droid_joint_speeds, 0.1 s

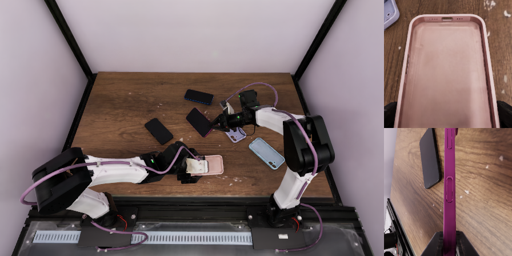R joints 14 103 61 -19 -53 18, 346 -82 100, 10 84 -53, 24 -54 -81, 8. L joints -59 84 34 8 6 31, 179 -24 68, 29 -68 -67, -94 -7 -34, 75. Camera -148 4 845, 54 0 -84, 1 -100 1

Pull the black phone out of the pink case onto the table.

[0.03, 0.31, -0.18, 0.91, 0.07, 0.49, 1.00, -0.19, 0.58, 0.55, -0.06, -0.02, -0.52, 0.20]
